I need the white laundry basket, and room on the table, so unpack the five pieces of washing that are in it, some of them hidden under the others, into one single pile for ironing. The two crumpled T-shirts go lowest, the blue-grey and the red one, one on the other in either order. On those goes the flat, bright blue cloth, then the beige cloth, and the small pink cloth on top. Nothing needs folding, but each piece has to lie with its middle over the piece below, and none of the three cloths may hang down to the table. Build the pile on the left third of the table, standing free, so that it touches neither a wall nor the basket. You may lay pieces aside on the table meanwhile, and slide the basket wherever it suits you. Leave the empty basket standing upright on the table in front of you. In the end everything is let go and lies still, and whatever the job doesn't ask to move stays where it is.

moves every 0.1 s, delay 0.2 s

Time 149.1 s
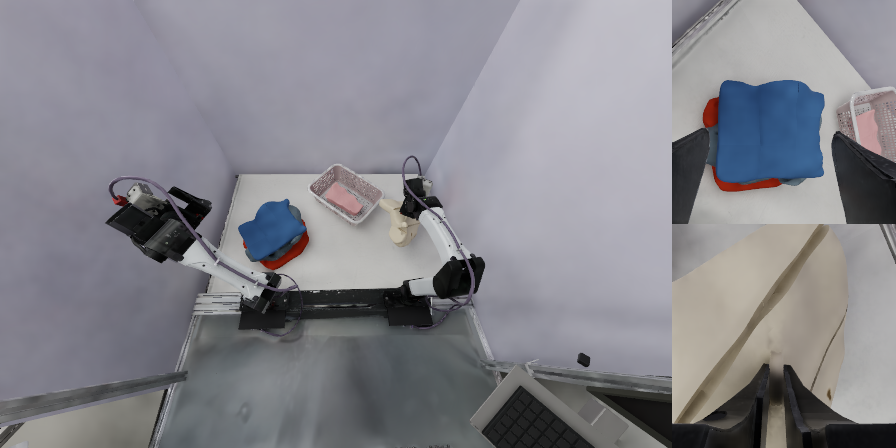C559 R586688381532574559590496457010 L399634341471544585569448550087

R506473505510501498492
R504488504505501498492
R502499504
R500503504
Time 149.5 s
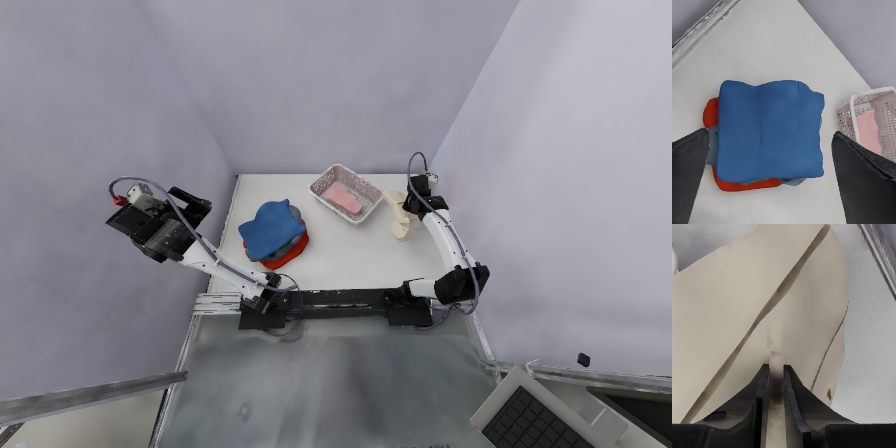C559 R587679383532567567590500456010 L399634341471544585569448550087

R499503504
R499504504
R499504503
R499503502
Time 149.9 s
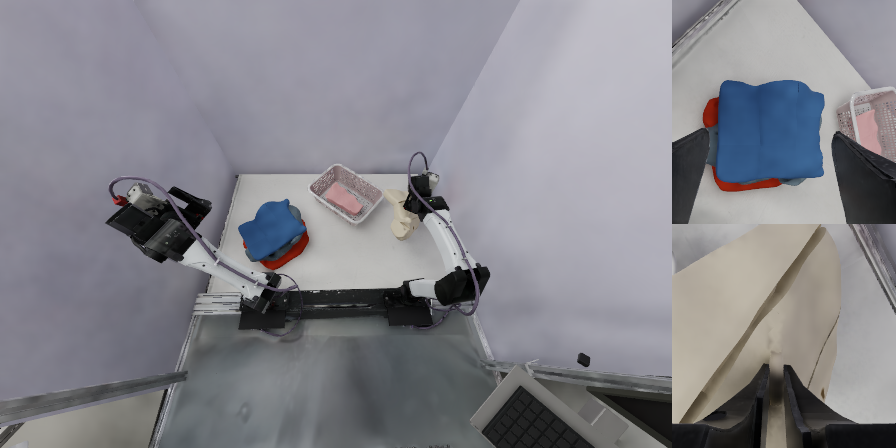C559 R588678383534566568590499456010 L399634341471544585569448550087

hold
hold
hold
hold
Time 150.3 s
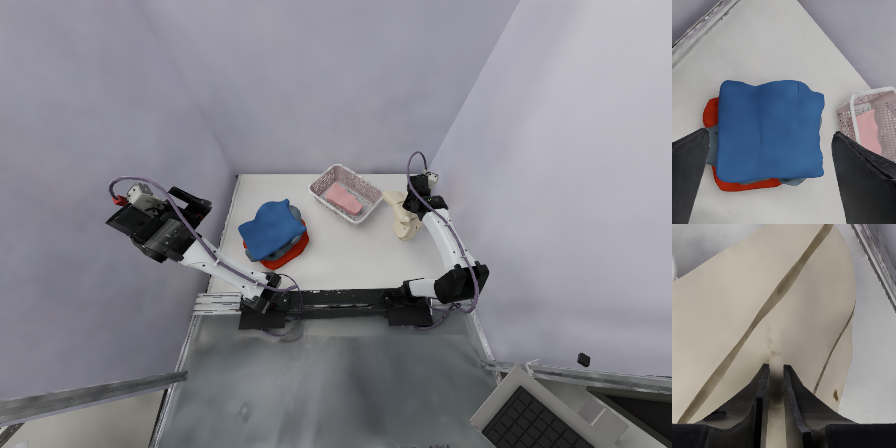C559 R588678384534566567590499456010 L399634341471544585569448550087

hold
hold
hold
hold
